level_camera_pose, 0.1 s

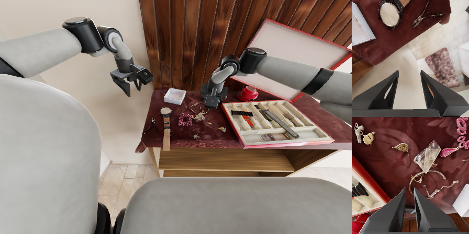R 155 351 410, 0 100 1, -95 0 32, 18. L -171 275 414, 0 100 1, -56 1 -83, 51. Base. Camera 373, 0 72 70, 100 -1 0
R539588353500600501405500532018 L457569354500600501444501417051 B500500500

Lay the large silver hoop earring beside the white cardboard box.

R539590352500600500405500532018
